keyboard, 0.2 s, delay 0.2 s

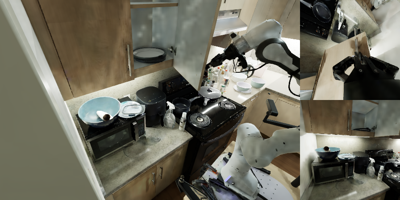R 340 339 816, -68 69 25, -35 0 -94, 12. Camera 1061, 0 58 81, 100 0 0

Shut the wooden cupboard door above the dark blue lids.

> a2 s1 x12
